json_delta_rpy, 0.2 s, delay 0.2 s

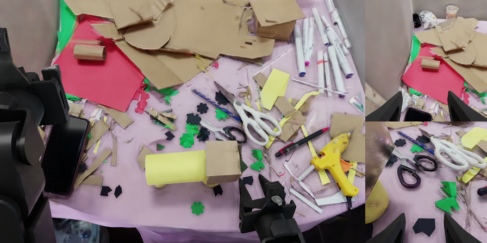R 414 -128 26, 89 17 -43, 19 -98 1, 41. L 533 240 254, 86 8 -50, 10 -100 0, 49. Camera 288 38 657, 38 -3 -92, -1 -100 3

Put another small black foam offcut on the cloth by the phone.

{"right": {"position": {"x": -0.2, "y": 0.1, "z": -4.5}, "rotation": {"roll": 0.1, "pitch": 0.0, "yaw": 0.1}, "grip": 0.42}, "left": {"grip": 0.50}}
